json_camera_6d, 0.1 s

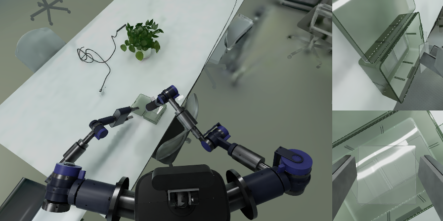R -82 -27 1370, -19 12 97, 86 -46 23, 51. L -220 16 1353, 61 -21 76, 52 -62 -59, 89. Camera 1286, -2 -47 -88
{"right": {"position": [-0.082, -0.027, 1.370], "rotation": [-0.479, -0.878, 0.013, 0.857, -0.464, 0.225], "gripper": 0.051}, "left": {"position": [-0.220, 0.016, 1.353], "rotation": [-0.593, -0.759, 0.267, 0.524, -0.616, -0.588], "gripper": 0.089}}

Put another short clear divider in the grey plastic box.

{"right": {"position": [-0.081, -0.026, 1.374], "rotation": [-0.475, -0.880, 0.013, 0.860, -0.462, 0.218], "gripper": 0.045}, "left": {"position": [-0.220, 0.016, 1.353], "rotation": [-0.592, -0.760, 0.266, 0.525, -0.615, -0.588], "gripper": 0.090}}
